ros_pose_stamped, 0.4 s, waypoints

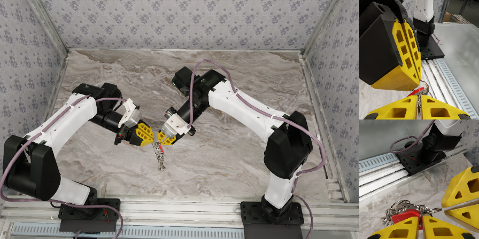R 157 51 234, -53 66 -53, 56 74 36, 3. L 159 85 241, -32 -90 -28, -94 29 16, 1. Camera -163 -17 925, 50 3 -87, 3 -100 -1
right_pose: {position: {x: 0.1574, y: 0.0515, z: 0.2344}, orientation: {x: -0.195, y: -0.854, z: -0.300, w: 0.378}}
right_gripper: {position: 0.0031}
left_pose: {position: {x: 0.1594, y: 0.0853, z: 0.2411}, orientation: {x: 0.513, y: -0.612, z: 0.303, w: 0.520}}
left_gripper: {position: 0.0007}

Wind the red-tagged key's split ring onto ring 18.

right_pose: {position: {x: 0.1491, y: 0.0515, z: 0.2276}, orientation: {x: -0.209, y: -0.832, z: -0.284, w: 0.427}}
right_gripper: {position: 0.0000}
left_pose: {position: {x: 0.1583, y: 0.0855, z: 0.2408}, orientation: {x: 0.521, y: -0.601, z: 0.295, w: 0.530}}
left_gripper: {position: 0.0000}
